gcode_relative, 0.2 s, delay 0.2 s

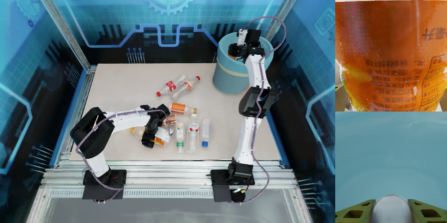R 666 -381 223, 83 2 -55, 2 -100 0, 29. L 206 84 26, -1 1 -100, -95 31 1, 87. Camera -116 0 852, 50 0 -86, 0 -100 -1

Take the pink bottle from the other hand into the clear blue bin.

T1 G91 G1 X-0.3 Y-0.1 Z0.5 A0.0 B0.0 C0.0 S0.0
T2 G91 G1 X0.0 Y0.0 Z0.0 A0.0 B0.0 C0.0 S86.5
